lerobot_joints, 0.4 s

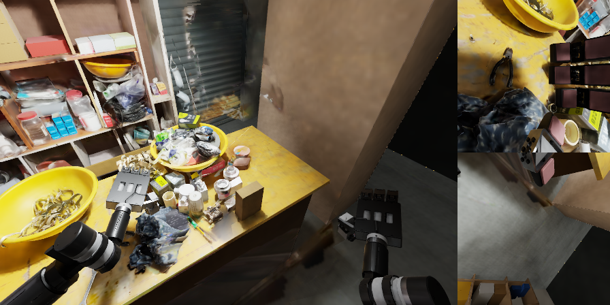R joints 97 -89 -99 -108 -61 48 32, 516 -474 145, 76 18 -62, 19 -98 -6, 117, tips -37 85 167, 69 210 227, 67 239 202, 64 257 170. L joints 43 70 141 93 29 -58 132, 663 312 143, 54 -58 -61, -67 -74 10, 19, tips -20 -100 154, -25 -118 137, -38 -136 112, -39 -155 88. Torso joints 80. Base. Camera 112 -4 816, 78 -2 -62, -3 -100 0
{"right_j1.pos": 97.3, "right_j2.pos": -88.7, "right_j3.pos": -98.5, "right_j4.pos": -107.8, "right_j5.pos": -61.2, "right_j6.pos": 47.8, "right_j7.pos": 32.2, "right_grip.pos": 100, "right_thumb_x.pos": -36.6, "right_thumb_y.pos": 84.6, "right_thumb_z.pos": 167.4, "right_index_x.pos": 68.7, "right_index_y.pos": 210.4, "right_index_z.pos": 226.9, "right_middle_x.pos": 66.6, "right_middle_y.pos": 238.6, "right_middle_z.pos": 202.4, "right_ring_x.pos": 64.3, "right_ring_y.pos": 257.4, "right_ring_z.pos": 169.9, "left_j1.pos": 43.2, "left_j2.pos": 70.3, "left_j3.pos": 140.6, "left_j4.pos": 92.5, "left_j5.pos": 28.7, "left_j6.pos": -57.7, "left_j7.pos": 131.6, "left_grip.pos": 16, "left_thumb_x.pos": -20.0, "left_thumb_y.pos": -100.0, "left_thumb_z.pos": 153.9, "left_index_x.pos": -24.5, "left_index_y.pos": -118.1, "left_index_z.pos": 137.1, "left_middle_x.pos": -37.5, "left_middle_y.pos": -135.7, "left_middle_z.pos": 112.5, "left_ring_x.pos": -39.0, "left_ring_y.pos": -155.1, "left_ring_z.pos": 88.0, "t1.pos": 80.0, "forward.pos": 0.0, "left.pos": 0.0, "turn_left.pos": 0.0}

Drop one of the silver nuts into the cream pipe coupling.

{"right_j1.pos": 97.3, "right_j2.pos": -88.7, "right_j3.pos": -98.5, "right_j4.pos": -107.8, "right_j5.pos": -61.1, "right_j6.pos": 47.8, "right_j7.pos": 32.2, "right_grip.pos": 100, "right_thumb_x.pos": -37.3, "right_thumb_y.pos": 84.7, "right_thumb_z.pos": 166.7, "right_index_x.pos": 67.9, "right_index_y.pos": 210.2, "right_index_z.pos": 226.8, "right_middle_x.pos": 65.7, "right_middle_y.pos": 238.4, "right_middle_z.pos": 202.4, "right_ring_x.pos": 63.6, "right_ring_y.pos": 257.2, "right_ring_z.pos": 169.9, "left_j1.pos": 40.5, "left_j2.pos": 70.7, "left_j3.pos": 141.9, "left_j4.pos": 88.7, "left_j5.pos": 26.4, "left_j6.pos": -53.1, "left_j7.pos": 131.3, "left_grip.pos": 16, "left_thumb_x.pos": -20.2, "left_thumb_y.pos": -100.0, "left_thumb_z.pos": 153.5, "left_index_x.pos": -24.0, "left_index_y.pos": -118.5, "left_index_z.pos": 137.3, "left_middle_x.pos": -37.3, "left_middle_y.pos": -135.5, "left_middle_z.pos": 112.3, "left_ring_x.pos": -38.9, "left_ring_y.pos": -155.4, "left_ring_z.pos": 88.2, "t1.pos": 80.0, "forward.pos": 0.0, "left.pos": 0.0, "turn_left.pos": 0.0}
